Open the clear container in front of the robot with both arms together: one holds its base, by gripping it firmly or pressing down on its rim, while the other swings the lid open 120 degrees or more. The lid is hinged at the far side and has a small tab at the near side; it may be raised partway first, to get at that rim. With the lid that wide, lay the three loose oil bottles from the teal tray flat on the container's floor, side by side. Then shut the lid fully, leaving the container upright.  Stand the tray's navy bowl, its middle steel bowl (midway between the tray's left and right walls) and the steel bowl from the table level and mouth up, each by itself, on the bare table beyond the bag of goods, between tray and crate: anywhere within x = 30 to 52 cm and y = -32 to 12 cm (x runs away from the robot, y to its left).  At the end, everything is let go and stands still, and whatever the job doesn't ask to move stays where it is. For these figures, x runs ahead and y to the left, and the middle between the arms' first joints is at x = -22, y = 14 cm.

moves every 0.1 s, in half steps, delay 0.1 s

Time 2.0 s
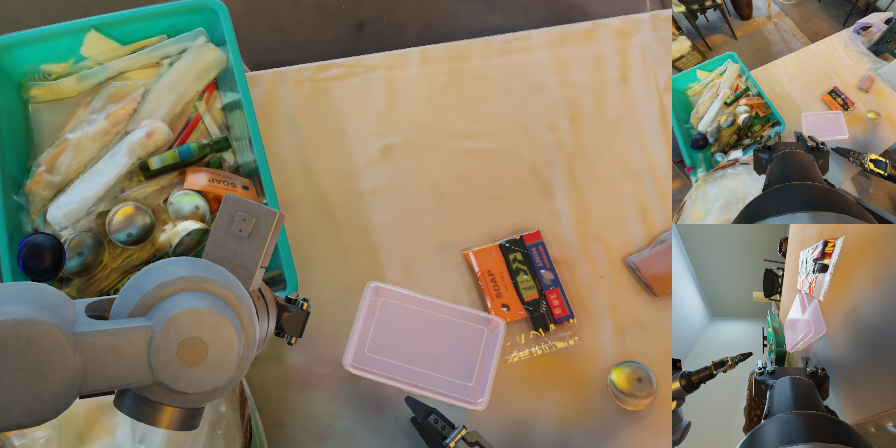C568 R516729291434525570518597483061e584668159 L489705312513593534594499466031e391611272

R495506507e558504522 L560566458485492508500
R498504496 L536576456488494505500
R496502498 L522580462492498503500
Re544498518 L507570467
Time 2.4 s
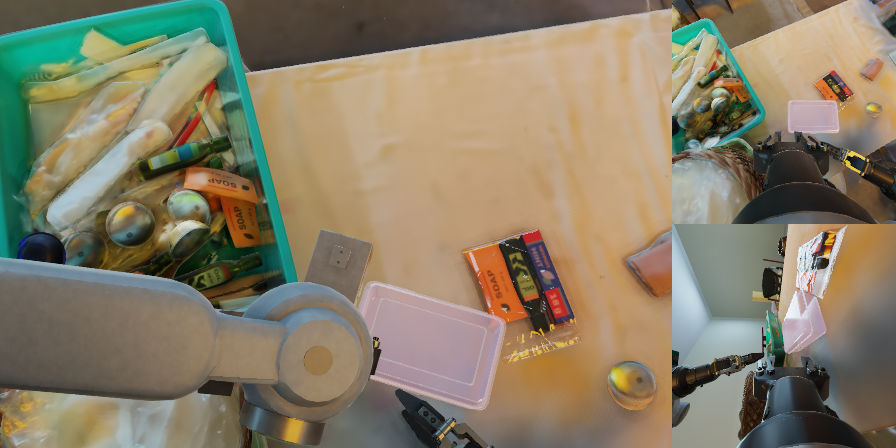C568 R515730292434525571518597483061e590670163 L501718304507596525596501471031e408616289

Re554496521 L503558474
R498502498 L501532486e515506509
L499512494e511492507
hold
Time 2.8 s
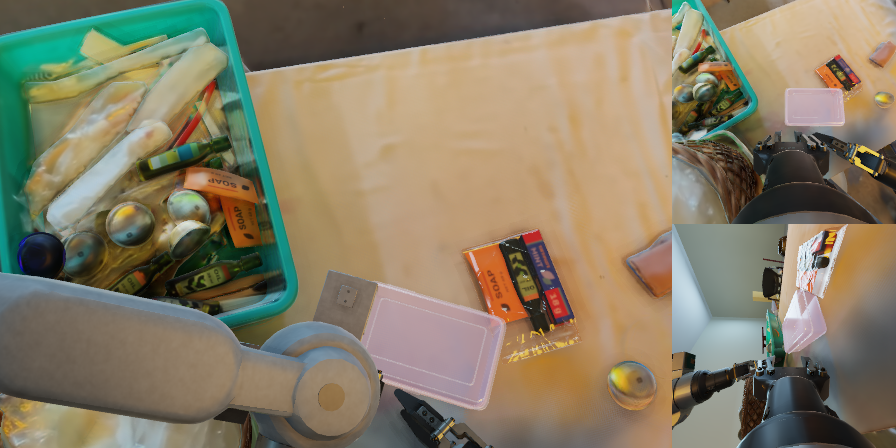C568 R515730293433525570518597483061e595670165 L501728299507597524596501471031e412621291

hold
hold
hold
hold
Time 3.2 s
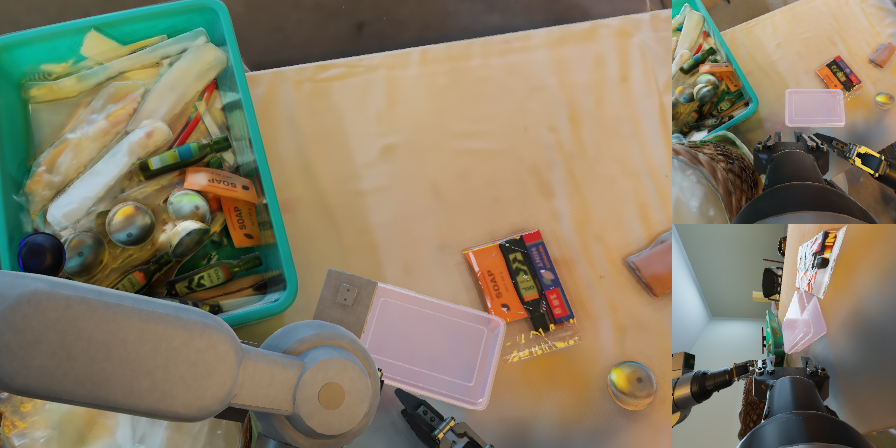C568 R515730293434525571518597483061e596670166 L501728299507597524596501471031e412621291

hold
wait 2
R503510510
R506518520
R506516523
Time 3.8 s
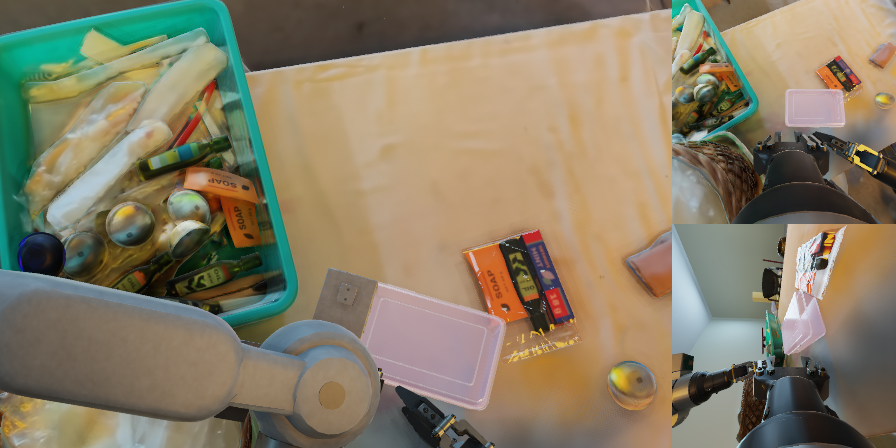C568 R515732295434525571518597483061e597671167 L501728299507597524596501471031e412621291

R508512523e521516526
R508500517e524506522
R503492510
R498474504
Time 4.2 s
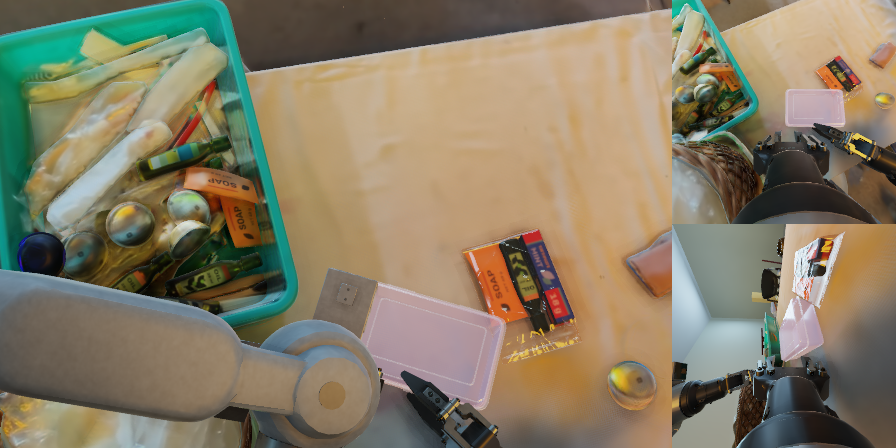C568 R517733298434525571518597483061e599673170 L501728299507597524596501471031e412621291

R498460504
R500454500
R500454500
R501478506
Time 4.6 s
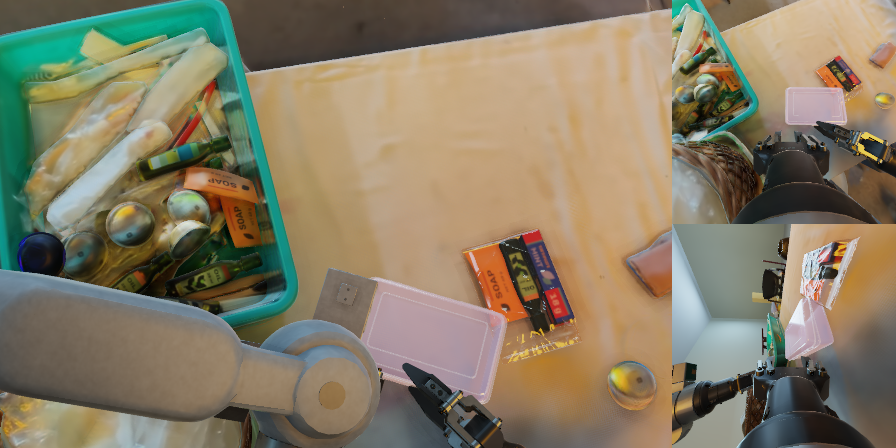C568 R517727299434525571518597482061e600672170 L501728299507597524596501471031e412621291

R503502512
R506508516
R506502518
R506480516e517500512
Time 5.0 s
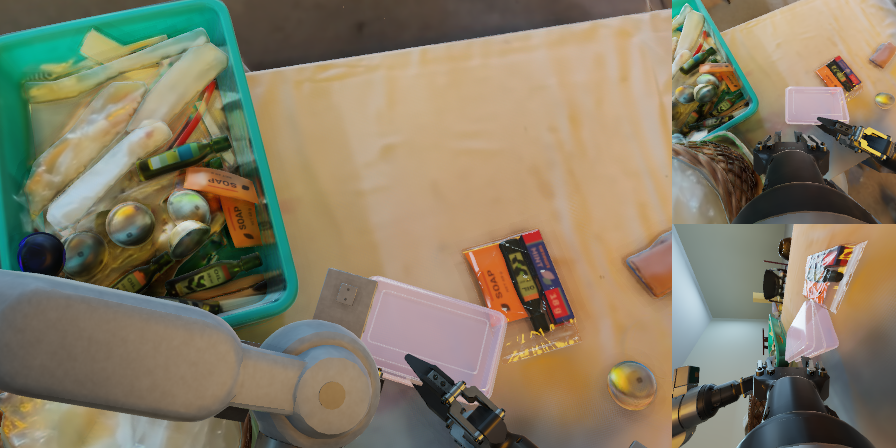C568 R517726302434525571518597483061e601673171 L501728299507597524596501471031e412621291

R505460514e521494508
R502448516
R504448518
R506452522
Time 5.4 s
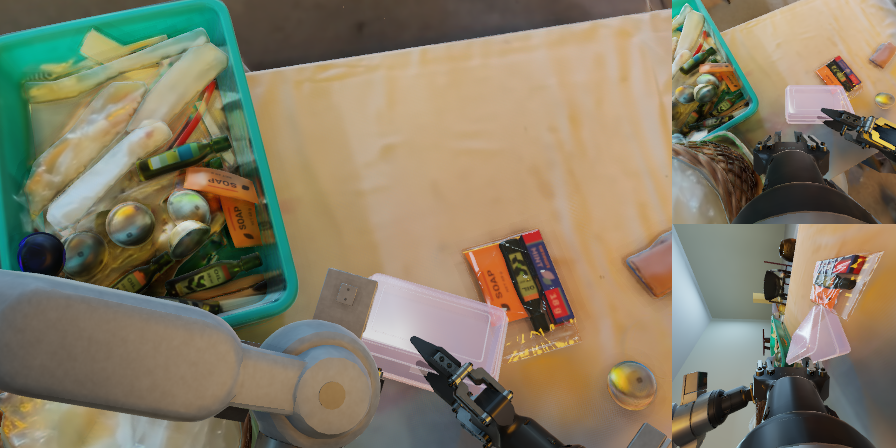C568 R519719305434526571518597482061e603673173 L501728299507597524596501471031e412621291

R507454525
R502470518
R499484506e513498509
R498494498e513496505
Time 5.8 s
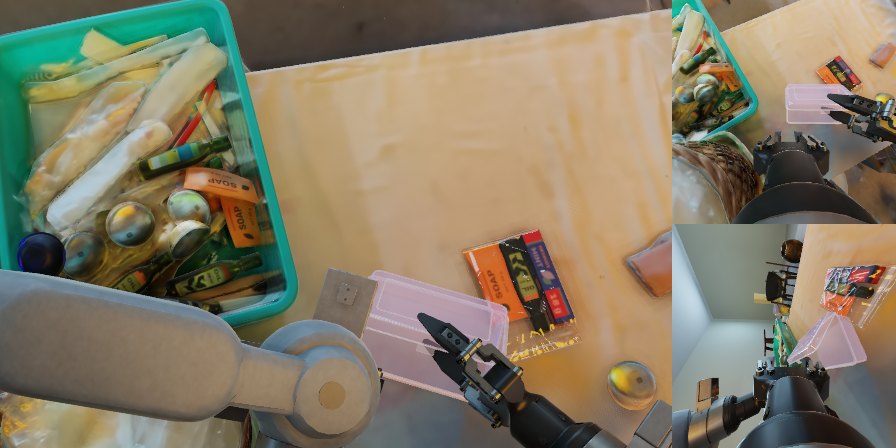C568 R520713308434525571518597482061e604673174 L501728299507597524596501471031e412621291

R498496500
R498496500
R498496500
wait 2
L505508512504500500493
L508518525508500499493
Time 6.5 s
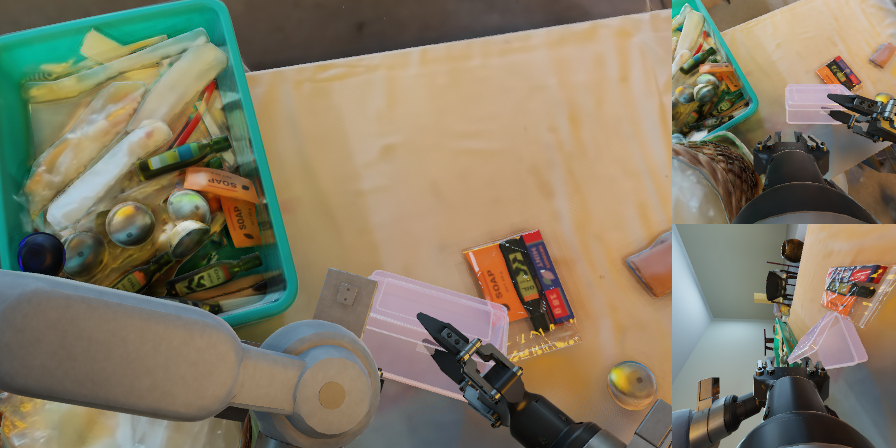C568 R519713308434525571518597483061e606673174 L502728301507597525596501471029e413621292

L511528531508500497495
L511532535508498497500
Re513496507 L509532531e523502514
Re515496507 L506532523e523496514
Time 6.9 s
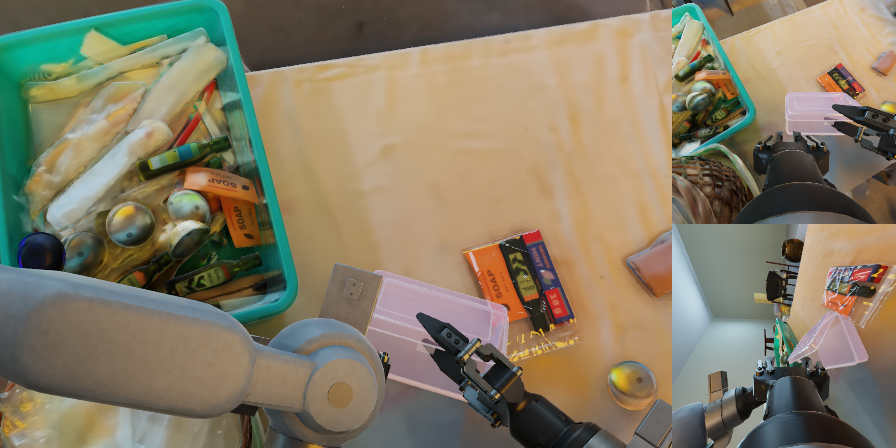C568 R519713308434525571518597483061e606673175 L504734307508595530596500472024e415623293

L502524522
L502520516
L503514506500502500476
L500506500500502500476e504494504
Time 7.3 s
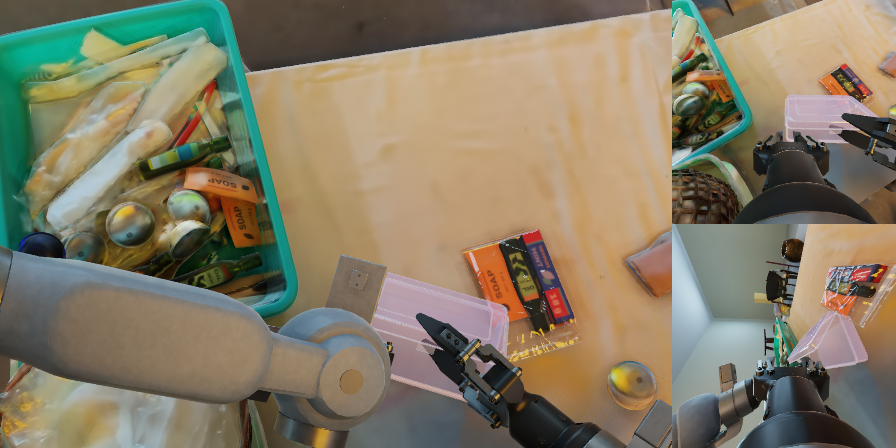C568 R519713308434525571518597483061e607673175 L505738310508595530596501472015e418623295

L498502498500500500486e504492502
hold
hold
hold
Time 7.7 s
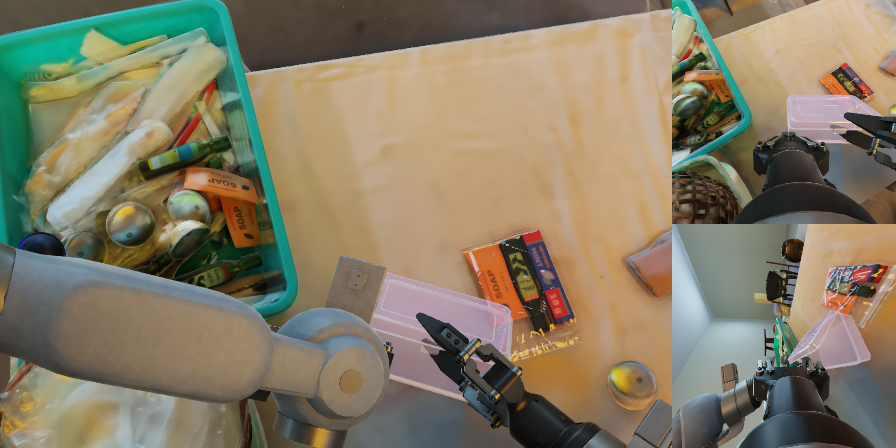C568 R519713308434525571518597483061e607673176 L505738310508595530596501472003e419623295

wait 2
R505492514
R510484525
R516478541
R517476549
R520480556 Le509484505
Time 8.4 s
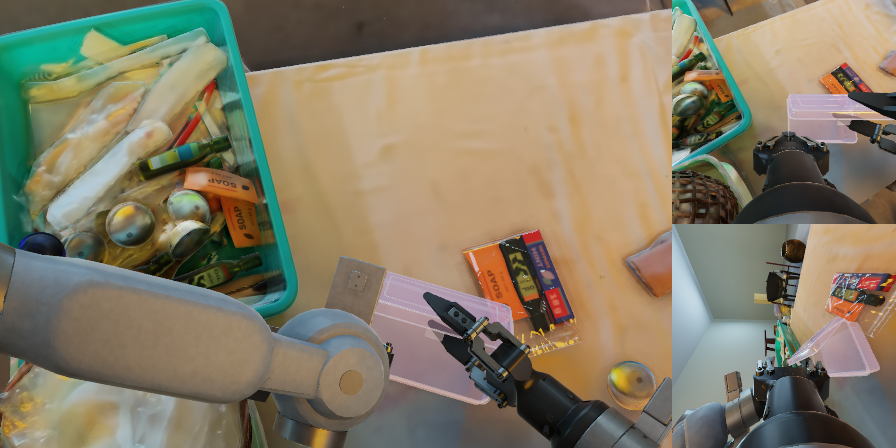C568 R522709315434525571518597482061e609676181 L505738310508595530596501472003e419622295

R520486558e523522554 Le511482507
R522498558e526520558
R522508558
R520518558
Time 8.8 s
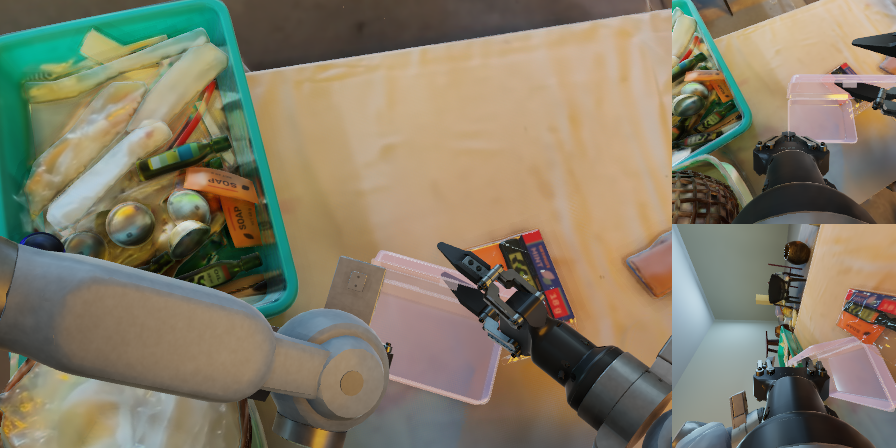C568 R526706327433524571517597483061e612680191 L505738310508595530596501472003e420621296

R520522558
R519530554e517512555
R519536550e519508554
R518538540 Le509488505
